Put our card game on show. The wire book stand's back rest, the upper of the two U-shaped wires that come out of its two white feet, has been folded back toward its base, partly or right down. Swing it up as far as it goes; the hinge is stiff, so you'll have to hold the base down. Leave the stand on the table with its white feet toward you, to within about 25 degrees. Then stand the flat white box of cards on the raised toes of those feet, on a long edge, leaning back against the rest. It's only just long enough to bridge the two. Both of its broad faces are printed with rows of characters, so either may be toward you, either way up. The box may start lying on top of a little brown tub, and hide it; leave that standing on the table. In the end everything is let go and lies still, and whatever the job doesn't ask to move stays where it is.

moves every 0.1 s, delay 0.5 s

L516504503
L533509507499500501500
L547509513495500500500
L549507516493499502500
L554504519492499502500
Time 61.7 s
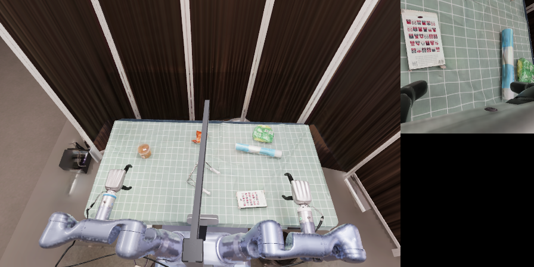C556 R599764351461577551513450586095e615700275 L404768365544580540501455589093e377697292

L557504521492500501500
L560503522493501501500
L561503522493501502500
L562503522492502502492
L563503522493502502492
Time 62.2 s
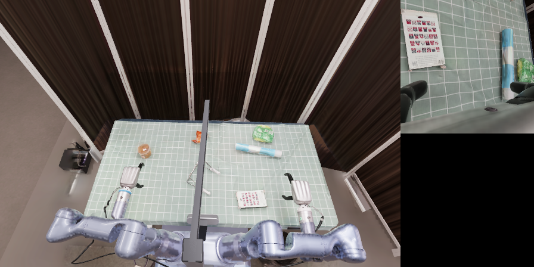C556 R599764351461577551513450586095e615700275 L420772370536586535502461592093e379702298

L563503520493503503489
L563505518493503504492
L563507515493504505488
L563510511493504506491
L561513504492506508485
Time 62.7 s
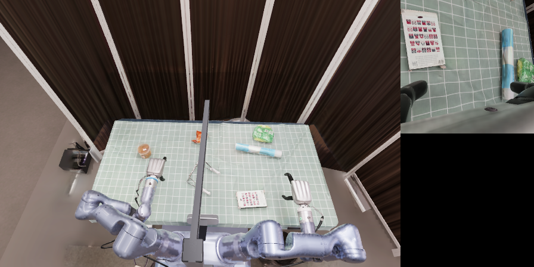C556 R599764351461577551513450586095e615700275 L448775380528594522505476597089e392714318

L561517498491507509489
L555523486491509511482
L549527475492511513486
L535533464492513515493
L524536459493515516500
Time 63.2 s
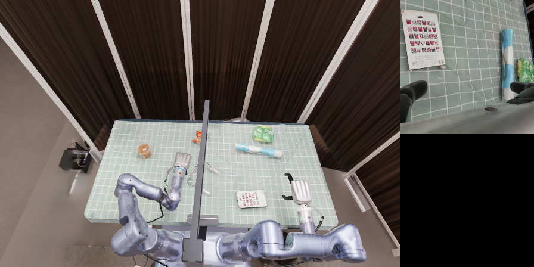C556 R599764351461577551513450586095e615700275 L478780386516598508513490599066e420721337

L510539463495513515500
L503539469497511512500e526506493
L499523483498506507500e516500497
L500507495500503503500
hold
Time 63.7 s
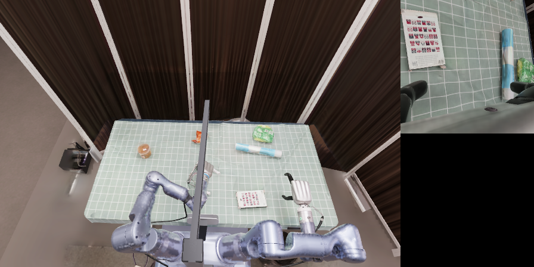C556 R599764351461577551513450586095e615700275 L500794375492599493532509594040e446723340

hold
hold
hold
L499508499
L498515498
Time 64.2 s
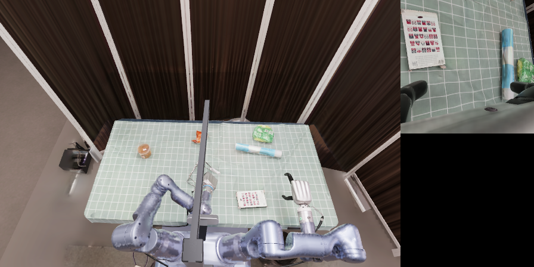C556 R599764351461577551513450586095e615700275 L501805365477597492541517589040e454725338

L497517496
L499511498e507497500
L499508499e509494502
L499506501
L498507501
L499508499
L499508499499499500493e507497500
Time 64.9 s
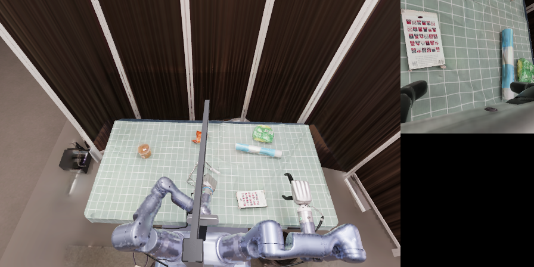C556 R599764351461577551513450586095e615700275 L501810364477597492541517589039e455727336

L498508499499499500493e508495500
L499505501
L499502501500501501472
L500501500500500500472
L500500499500500500495
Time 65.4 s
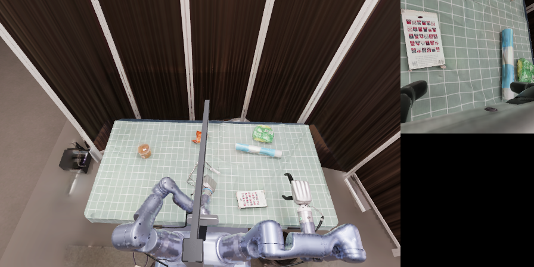C556 R599764351461577551513450586095e615700275 L500814364477597492541517590037e457727336

L500500499500500500495
L500501499500500500494
hold
hold
hold
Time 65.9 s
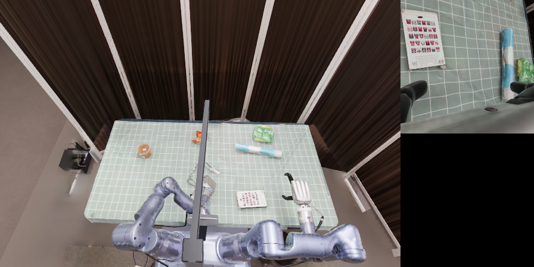C556 R599764351461577551513450586095e615700275 L500816364477597492541517590011e458725336

hold
L499499502500507500494
L497498505500513500494
L496497509500515500494
L495498511500516500494
L496498512500517500494
L495498514501517500494e483481510
L496498514501517500494
L496498515501518501494
L497498516501518501494
L497498517501518501494
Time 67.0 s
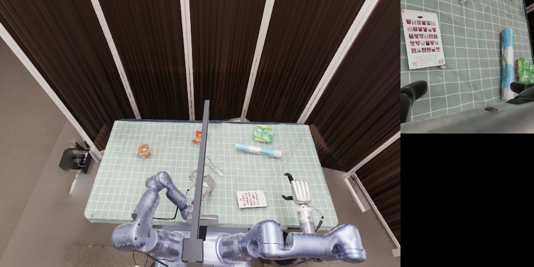C556 R599764351461577551513450586095e615700275 L500816366476597497561518577011e452720341

R486503508499500499500 L498498518501518501494
R473507516 L498498518501518501494
R461508523496500497500 L498499519501518500494
R459509524493501493500 L499499519501518500494
R455508526492501494500 L501497517502515500494
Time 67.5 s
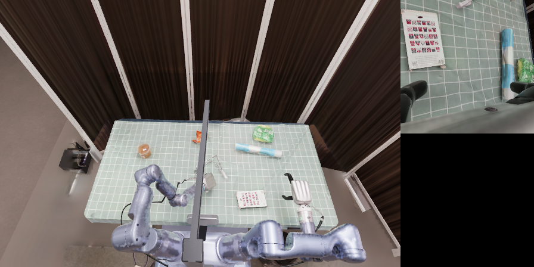C556 R599764351461577551513450586095e615701276 L500816371476597505583518553011e442713344

R473506516495501497500 L497499516503510502494
R471505516495500498500 L498500516503512502494
R463508523493501493490 L502500515508515502494
R447507529493500495490 L503499516516518503494
R448508528492501496488 L503501507516509501494
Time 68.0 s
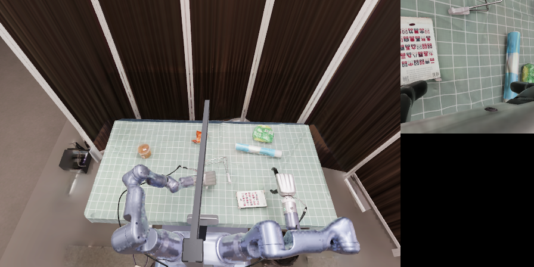C556 R584768361470584545509456589095e615705283 L502815378480597511596517522012e431713344

R449507528492502496492 L501502501517503500494
R449506529493501496487 L499504496515499499494
R448506529493501496490 L498506495514498500494
R449506529492501496487 L497506494514497500494
R448506528492501496490 L497506494514498499494
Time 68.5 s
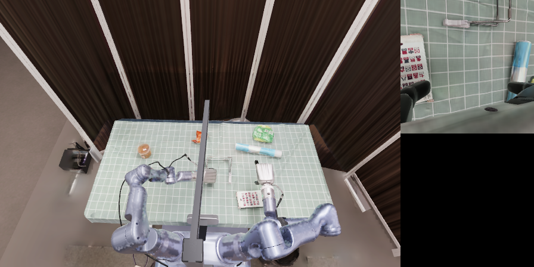C556 R566772373481592535506466594086e609715298 L503815385483594530598517503012e433715343

R450506529492501496485 L498507494515498499494
R449506528491500496489 L498506495517500500494
R449508528491499496489 L498506495516500500494
R449511528490499497493 L498505497517500501494
R459522522490499498500 L499505497510499501494
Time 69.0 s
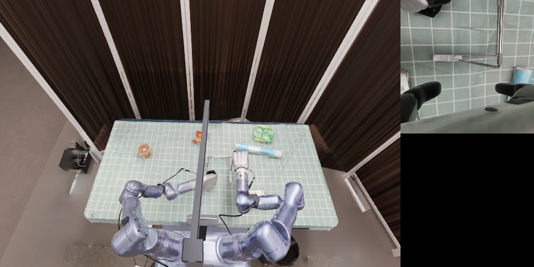C556 R541776390491597522506479598060e587724323 L503814386484578561599514507012e422731332

R467530516491499499500 L499504497
R482521506495499499500 L499503499
R490505500
hold
hold
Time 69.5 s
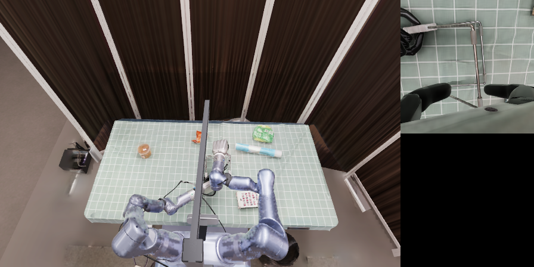C556 R519781406499600506505494600038e562722336 L503815385485557581599510511012e425743322

hold
R496501500500495500500 L499502500
R492503500500491500500 L499504500
R492504501500489500500 L499504500
R492504501500489500500 L499503499
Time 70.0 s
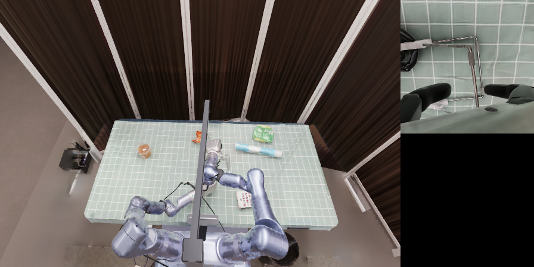C556 R513787409500600500504500600038e553723337 L503816384485556581599510512012e426745321

R496510501500493500500 L499503499
R500515501 L499503499
R501514500 L499503499
R499512499 L499503499
R500510499e495500500 L499503499e502497505
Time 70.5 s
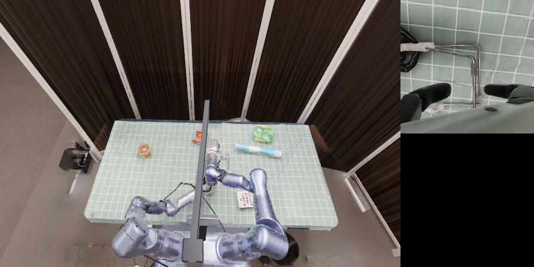C556 R509788409500600500492500600038e555723337 L503816385485555582599510512012e426745321

R500510499e495498501 L499503499e503497505
R500508500 L499503498
R501505500 L499503498
R499506499 L499503499
R500508499 L499503499
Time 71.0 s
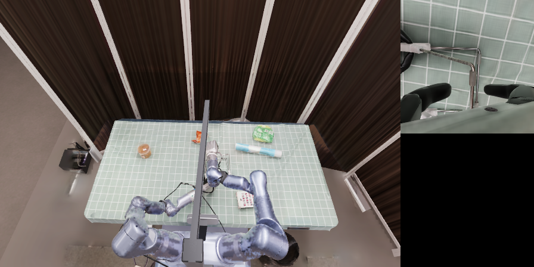C556 R508794410499600500488500599038e556725336 L503816385485555582599509512012e426745321

R500507499 L499503498
R500504499500500499465 L499503498
R500501500500500499465e497496502 L499503499
R499501498499500500493e498496502 L499503499
R498502497 L499503499
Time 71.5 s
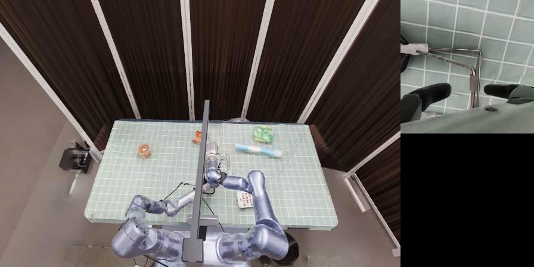C556 R509797410500600500488500599038e555725336 L503816385485555582599509512012e427744322

R498502497 L499503499
R498502498 L498503499
R498502498 L498503499
R498502498 L498503499
R498501498 L499503499
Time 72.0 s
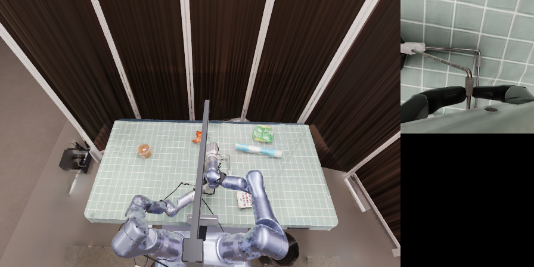C556 R509798410501600501489500599005e554725336 L503816385485555582599509512012e427744322

R498501498 L499503499
R498501498 L498503500
R498501498 L498503500
R498501498 L498503499
R498501498 L499503499
R498501498 L499503499
R498501498 L498503500
R498501498 L498503500
R498501498 L498503499
R498501498 L499503499
R499497495 L499505500
R499492492 L498506500
R500487486 L498506499
R500484482 L498505499
R501485479 L498505499
R502486477 L497506499
R502488475 L497506499
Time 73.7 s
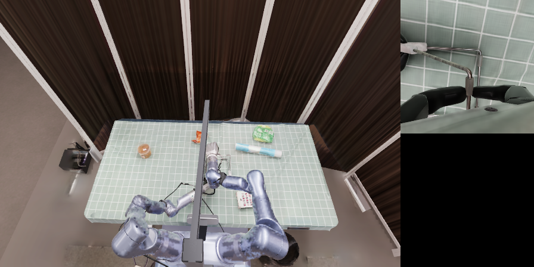C556 R510797409501600500489500599005e555724336 L503816384485555582599509512011e427744322

R503490475 L497506499
R504493474 L497505499
R506495473 L497505499e502497505
R506498473 L497505499e503497505
R507501475 L498505499
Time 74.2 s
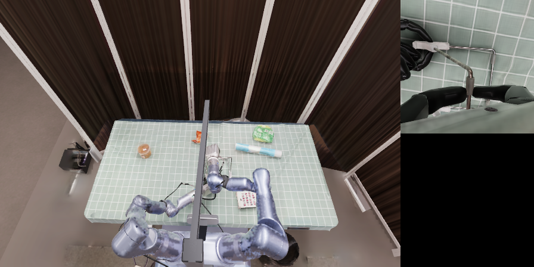C556 R510788400500600501488499599005e560721337 L503816384486555582599509511012e428744322

R506503482 L497505499
R503504485 L497506500
R501505484 L496507500
R499506492 L495507500
R497507500e497496502 L495507500497499501494
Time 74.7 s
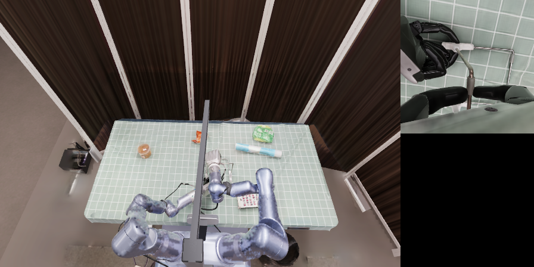C556 R511783388499600501488499599003e563721337 L504816384486555582599509511011e428744323

R497507502 L495506500497499501494
R497507502 L495506500
R498507502 L496505500
R498506503 L496504500
R498505502 L496503500
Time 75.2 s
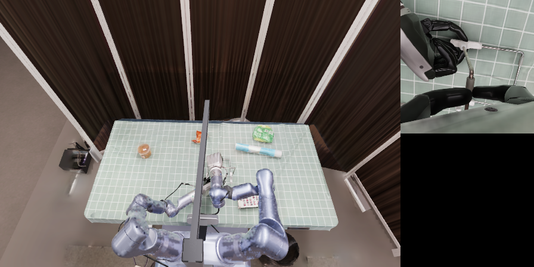C556 R513782385500600502489498599000e563722336 L504815384486555583599508511011e429743323

R499505500 L497503500
R499504498 L497502500
R500504497 L498502500
R500504497 L498502500
R500504497 L498502500
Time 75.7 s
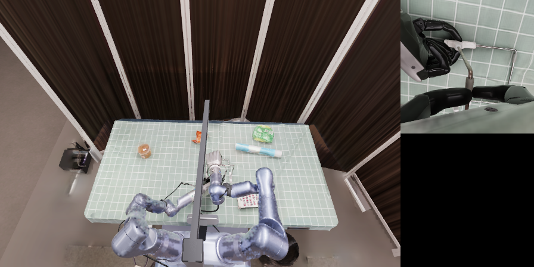C556 R512783388500600501489499599000e563720337 L503816384486556582599509511011e428743323

R500503497 L498502500
R500503497 L498502500
R500504497 L498502500
R500504497 L498502501
R500504497 L498502501
R500504497 L498502500
R500503498 L498502500
R500503498 L498502501
R500503497499500500537 L498500501500500501532
R500503497499500500537 L498499500500500501532
R501507495498500499523 L498498501500499500518
R500500500500500500507 L500500500500500500506
R500500500500500500500
R501498503
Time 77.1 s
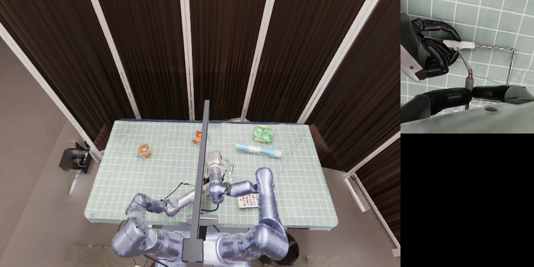C556 R511783389500600502489498599004e562720337 L503816384485556581599510511013e428743323

R502501501
R504498504
R504497504
R504493504 L500497499
R503489503 L500495497
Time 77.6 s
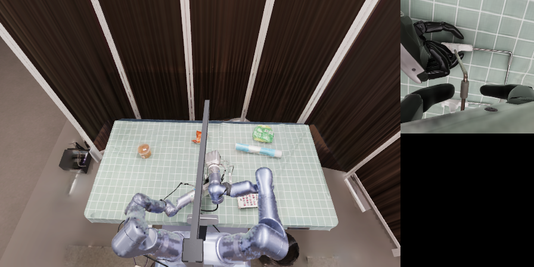C556 R510784388499600500487500599030e562720337 L502816384485556582599510511031e427743324

R501484502 L502491493
R500480502 L504486491
R501473503 L505478486
R501468502 L505474482
R503474501498497500500 L503479487496496495500
R506482499495492499500 L501486493492494492500
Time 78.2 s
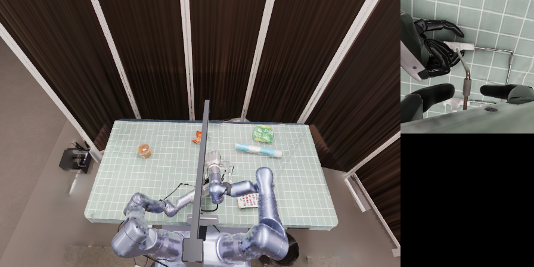C556 R510782387499600500487500599030e562719337 L502816383484556581599512511031e425742324

R513488496494490498500 L497487497491493492500e492493504
R518491493493489498500 L495487497491493492500e491491505
R525495488492488498505 L492485498491493491500
R531498485493488498505 L490485497490493490500
R521499491496494499500 L492489501494495494500
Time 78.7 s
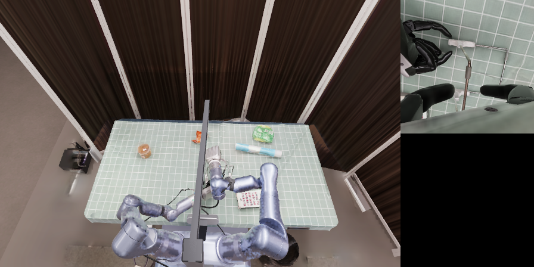C556 R511770387500600497483503599030e566712339 L504808375484560578599510513031e418741321

R520502492496494499512 L491490501495496495500
R525504488496490498512 L487489500493494494500
R528506489496492498507 L486489501494494494500
R527508488495492498513 L486489501494494494500
R529511487495491497512e523478476 L483489501492494493500
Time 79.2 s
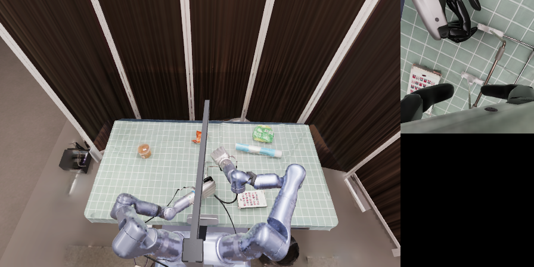C556 R521768380507599485464516592031e585701332 L500804372485576563597500523032e412737322

R530512487495492497507 L482488502493494493500
R529515489496491497513 L480488502494494494500
R529518489496491497513 L479488501492494494500
R527518489496492497508 L479488502493494494500e483481497
R525519491496491496513 L477488503493494494500
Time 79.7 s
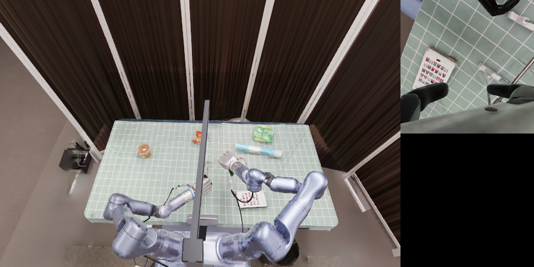C556 R533771374513597479449525583046e598694322 L494801370488586550595495531032e406733320

R525523493495490495513 L474488502492494493500
R520519494496492496508 L477488503494494495500
R516521496497491496500 L473487503493494495500
R516527497496488494500 L469486501490493491500
R511518498497492496500e485495516 L474490505496495496500
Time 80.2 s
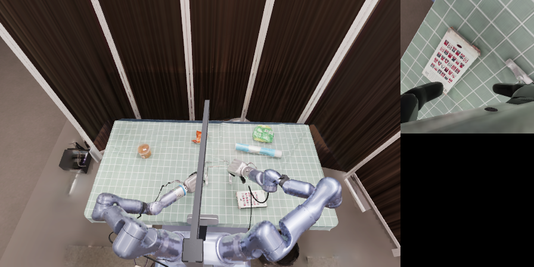C556 R546780367523594475438534570060e604686313 L485797369494594533591491541032e396726318

R503515499498493496500 L474490504495495497500
R504521501498490494500 L471487501490493492500
R503516500498493496500 L474489506496495496500
R501505500 L473491505496496498500e493476497
L470488501491494493500e495462506
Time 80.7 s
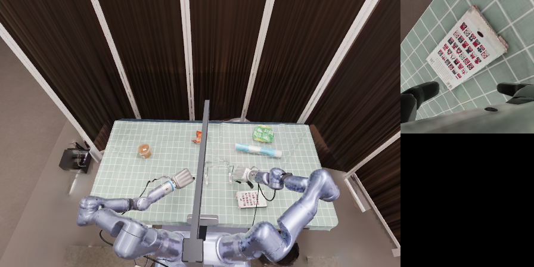C556 R556792364536589473430545556067e600682318 L472793369503599515584489553032e387716311

L474490506497496497500
L475490505497497498500
L473486501491495492500
L477489505497497497500
L478490504497498498500
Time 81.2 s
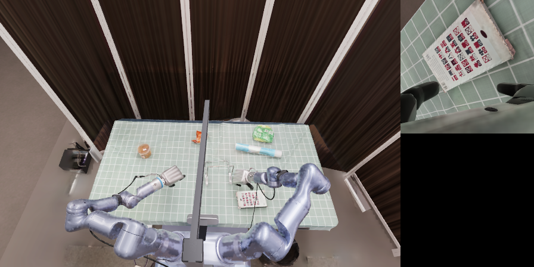C556 R557798363542587474427550547067e595682323 L460789368514599497577491563032e382707306

L480488500492495492500
L480490503497497497500
L486492501497499497500
L488491500495498495500
L485491502497498497500
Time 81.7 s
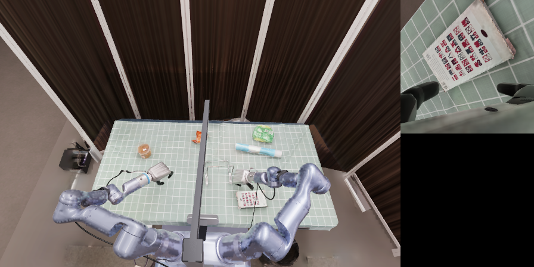C556 R557798363543587474428550547067e595682323 L447785368523596485570494571032e382692309

L492492501498499497500
L495493501498499497500
L496494501498500497500
L496494500498500497500
L496494500499500497500
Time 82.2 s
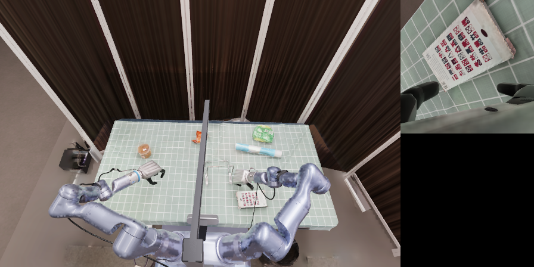C556 R557798364543587474428550547067e595682323 L437782368532591476564498577032e384685311

L496494500499500498500
L496494500498500498500
L500495501
L502496501
L504496500
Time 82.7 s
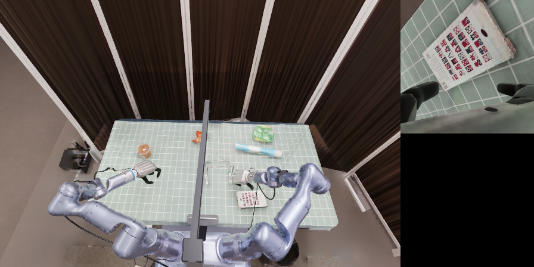C556 R557798364543587474427550547067e595682323 L433781368537588471561501580032e385683312

L504497500
L504497500
L504497500
L503498501
L502498501
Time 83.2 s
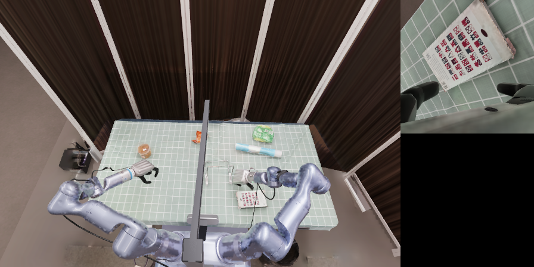C556 R557798364543587474428550547067e595682323 L430780368539587469559502581032e385682312

hold
hold
hold
R498513499
R496526497499499500500
R496527494
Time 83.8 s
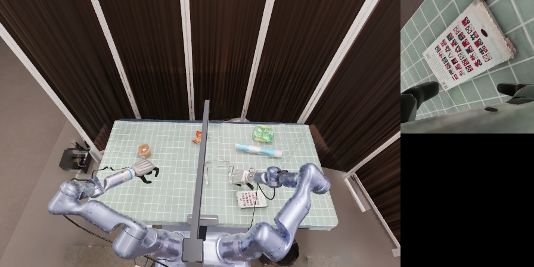C556 R557798364543587474428550547067e595683323 L431779368539587469560501580032e385682313

R498520495
R500512492
R500506489
R498502482
R497501476
R498500473
R500500472
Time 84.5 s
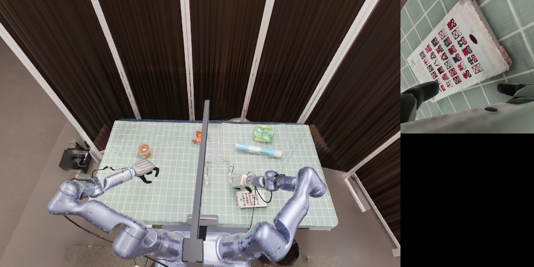C556 R557808362544586474427551546067e597693323 L431779368539587469560501580032e385682313

R502500474
R503500478e510504484
R503500482e507502488
R503500490
R503500491
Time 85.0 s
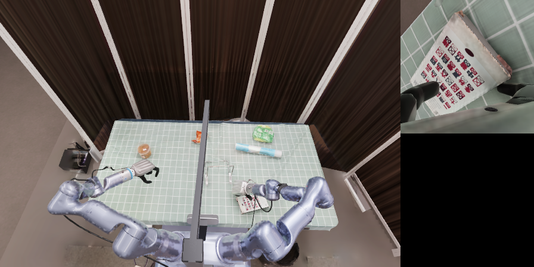C556 R556809351543586474427551546067e604698315 L431779368539587469560501580032e385682313

R503500491
R503500492
R503499493
R502499493
R502499493
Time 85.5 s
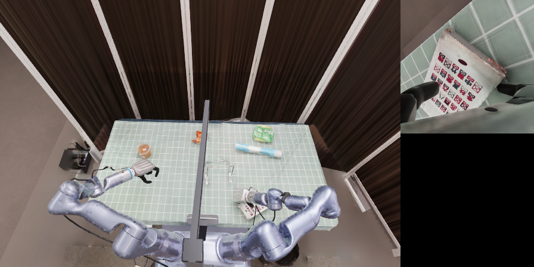C556 R557809342543586474427550546067e608701308 L431779368539587469560501580032e385682313

R502499494
R502499496
hold
hold
hold
